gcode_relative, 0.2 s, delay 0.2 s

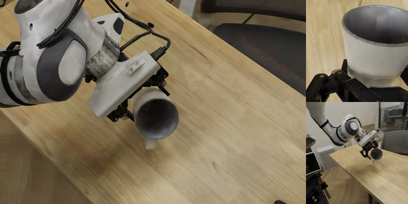R 573 121 96, 35 -39 -85, -87 20 -45, 76. Camera 196 -247 894, 40 39 -83, 69 -72 0

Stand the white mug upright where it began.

G91 G1 X-0.1 Y11.2 Z-1.5 A-6.1 B2.0 C4.3 S35.5
